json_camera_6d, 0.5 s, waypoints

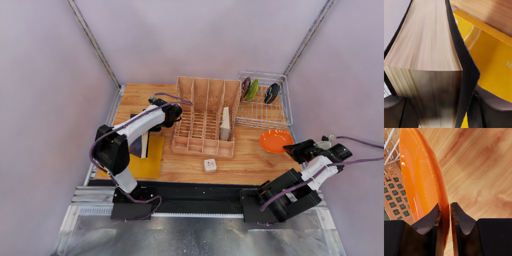R 456 94 765, 0 -33 94, 52 81 29, 7. L -238 -2 792, -73 -4 69, 68 4 73, 36. Camera 855, -1 -51 -86
{"right": {"position": [0.456, 0.094, 0.765], "rotation": [0.856, -0.488, -0.169, 0.517, 0.807, 0.287], "gripper": 0.007}, "left": {"position": [-0.238, -0.002, 0.792], "rotation": [0.060, -0.998, -0.001, 0.684, 0.041, 0.728], "gripper": 0.036}}

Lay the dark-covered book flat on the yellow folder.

{"right": {"position": [0.405, 0.170, 0.839], "rotation": [0.943, -0.332, -0.018, 0.306, 0.844, 0.441], "gripper": 0.000}, "left": {"position": [-0.330, 0.060, 0.836], "rotation": [0.044, -0.892, 0.450, 0.539, 0.400, 0.741], "gripper": 0.000}}
